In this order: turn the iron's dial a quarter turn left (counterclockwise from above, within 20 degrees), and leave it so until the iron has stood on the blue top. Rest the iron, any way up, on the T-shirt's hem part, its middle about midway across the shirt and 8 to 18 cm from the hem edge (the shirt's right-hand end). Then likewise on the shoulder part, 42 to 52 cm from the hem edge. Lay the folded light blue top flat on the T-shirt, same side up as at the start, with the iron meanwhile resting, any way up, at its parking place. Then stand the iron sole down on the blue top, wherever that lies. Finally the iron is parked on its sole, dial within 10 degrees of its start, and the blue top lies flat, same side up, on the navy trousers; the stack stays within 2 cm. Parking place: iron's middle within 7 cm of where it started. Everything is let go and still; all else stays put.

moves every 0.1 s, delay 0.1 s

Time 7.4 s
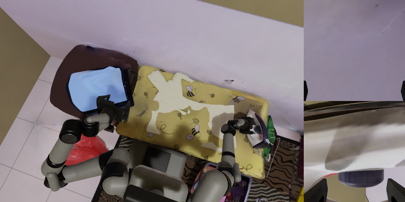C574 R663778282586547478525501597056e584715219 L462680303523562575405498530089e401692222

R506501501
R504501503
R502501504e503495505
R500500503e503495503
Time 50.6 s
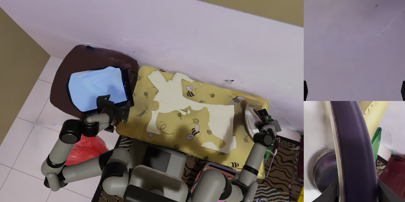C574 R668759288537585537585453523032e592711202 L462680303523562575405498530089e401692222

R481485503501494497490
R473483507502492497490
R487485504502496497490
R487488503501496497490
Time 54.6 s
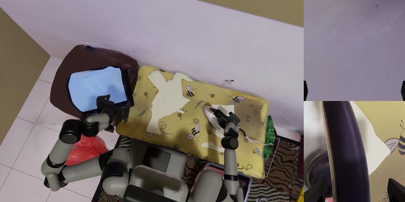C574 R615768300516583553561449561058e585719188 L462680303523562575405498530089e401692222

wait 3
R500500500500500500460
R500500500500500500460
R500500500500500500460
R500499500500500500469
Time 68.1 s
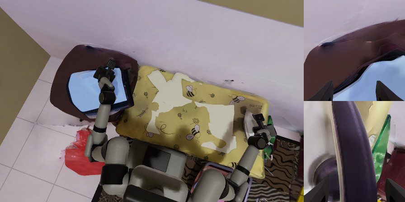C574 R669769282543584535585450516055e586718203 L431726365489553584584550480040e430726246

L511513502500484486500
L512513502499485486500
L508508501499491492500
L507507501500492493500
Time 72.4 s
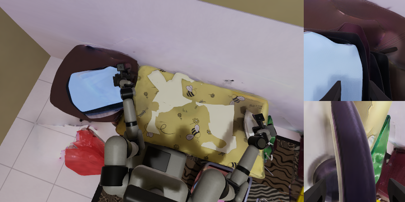C574 R669769283542584535585450516058e586718203 L446755368474561575597516521018e474731252

L501501500500501500491
L501501500500501500491
L501500500500500500491
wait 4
L498494500500501502491
L496489499500501504491
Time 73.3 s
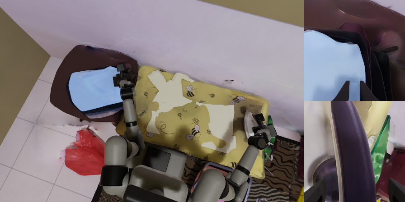C574 R669769283542584535585450516058e586718203 L446755368474561575596516521009e474731252

L490476498501502508491
L486467497500502511491
L478456496501502514491
L474452495501503515491
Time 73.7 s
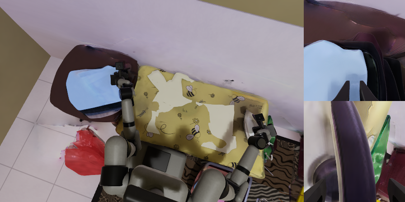C574 R669769283542584535585450516058e586718203 L442746367468557576594527519009e467732252

L470448494501503515491
L470448494501503514491
L470447494502504513491
L467447494502503513491
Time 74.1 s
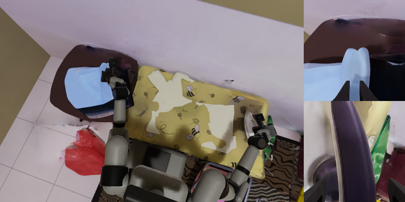C574 R669769283542584535585450516058e586718203 L432729364462551577589543515009e454731252

L462450492501501513491
L463452492500501512491
L459455490500501511491
L458459490499501510491
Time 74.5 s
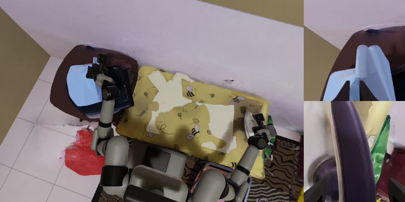C574 R669769283542584535585450516058e586718203 L416708361456542579580559513009e434724253

L456463489498500510491
L458468489497499509491e471481493
L458466490497499509491e475481494
L458464492497500510491
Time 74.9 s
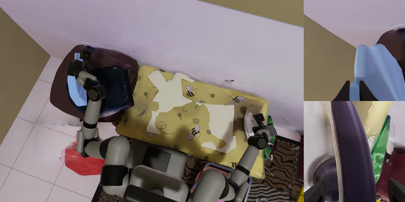C574 R669769283542584535585450516058e586718203 L398692357451538578572568512009e420715252

L461457497497501511491
L465455501497502511491
L474458505496503510491
L479459507497503510491
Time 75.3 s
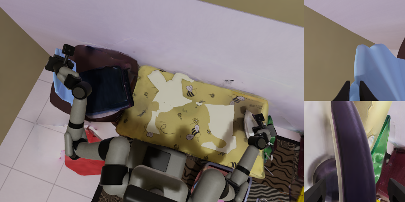C574 R669769283542584535585450516058e586718203 L382677356447535577562578507009e411706250

L488471506498503507491
L491479503499502504491
L497489502
L499493501
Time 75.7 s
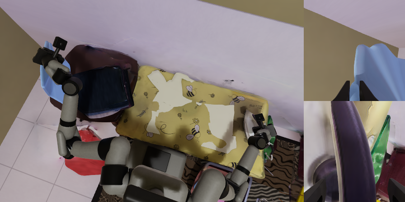C574 R669769283542584535585450516058e586718203 L377668358446533578555583503009e407699251

L501496500
L501496500
L500496500
L500497500
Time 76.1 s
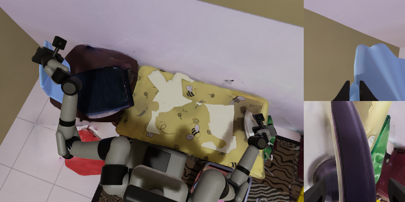C574 R669769283542584535585450516058e586718203 L377667358446533578555584502009e407698252

L500498500
hold
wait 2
L506500500500501499491
L512500501499503498491
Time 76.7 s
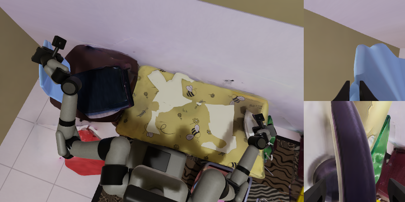C574 R669769283542584535585450516058e586718203 L377667358447533578555583502009e407698252

L526500503498507497491
L535500504498510495491
L527499502499508496491
L525500501499507496491
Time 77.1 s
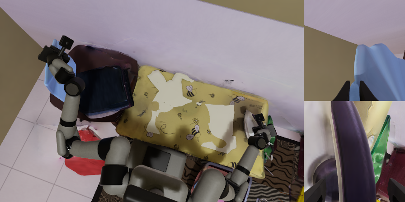C574 R669769283542584535585450516058e586718203 L387667359457537582558581494009e407698252

L531502502498508494491
L539502504497510493491
L525502503498507496491
L525503503498507496491
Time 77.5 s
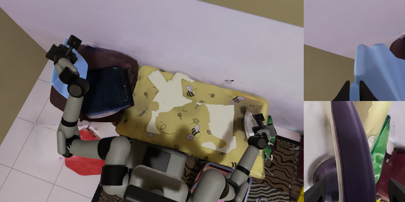C574 R669769283542584535585450516058e586718203 L399666360469542585563576486009e407697254

L532504503498509495491
L541503504497511494491
L525503502498507495491
L525503502498507495491
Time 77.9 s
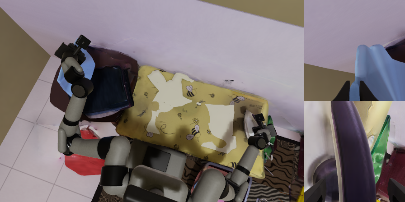C574 R669769283542584535585450516058e586718203 L409666361480545587564573477009e407696255

L532503503498509494491
L541503504497511494491
L526502502498507496491
L525501502498507496491
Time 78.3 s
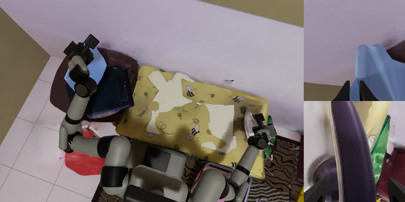C574 R669769283542584535585450516058e586718203 L422667363495549587566567466009e409695258

L532502503498509494491
L541503503497511493491
L526502501498507495491
L526501501498507496491
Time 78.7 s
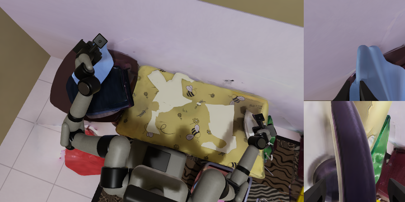C574 R669769283542584535585450516058e586718203 L434667364509552585565562456009e411695262

L533502502498509495491
L541503502497511493491
L526501501498507495491e502495506
L526500500497507496491e501492506
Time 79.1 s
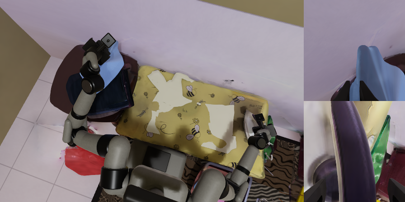C574 R669769283542584535585450516058e586718203 L447668365522553582564555446009e413694265

L530499500497508496491
L538501500496510495491
L525501500497506496491
L525502498496506496491
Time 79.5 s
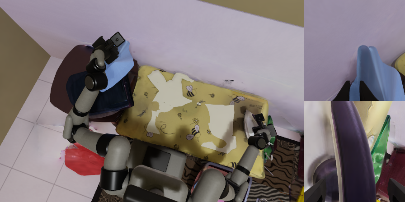C574 R669769283542584535585450516058e586718203 L459668365534555576560550437009e414691268

L531502497494508496491
L541503496493510495491
L525500498496506496491
L525499497496506496491
